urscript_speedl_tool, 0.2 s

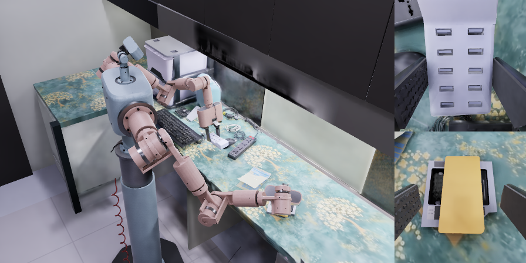R 392 1203 1209, 22 77 60, 94 -1 -34, 81. L 91 1179 1668, 15 97 -19, -79 0 -61, 59. Camera 1292, 0 56 83, 100 0 0

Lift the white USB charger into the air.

speedl(in_tool([0.000, 0.000, 0.000, 0.00, 0.00, 0.00]), a=5) # right
rq_move(1) # right
speedl(in_tool([0.061, 0.076, 0.006, -0.10, 0.00, 0.34]), a=5) # left
rq_move(112) # left
